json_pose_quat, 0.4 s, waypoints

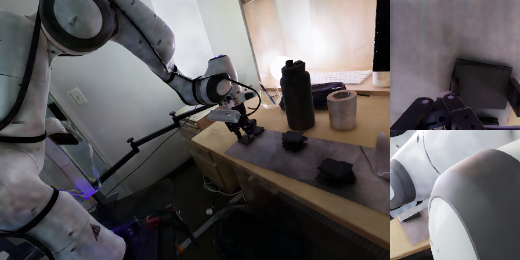R 554 298 12, 0 0 -100, -54 84 0, 51. Camera 387 -373 457, -1 91 -42, 91 -17 -38
{"arm": {"position": [0.554, 0.298, 0.012], "rotation": [0.001, -0.281, 0.960, -0.001], "gripper": 0.051}}

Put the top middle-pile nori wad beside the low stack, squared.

{"arm": {"position": [0.552, 0.297, 0.014], "rotation": [-0.002, -0.283, 0.959, -0.001], "gripper": 0.011}}
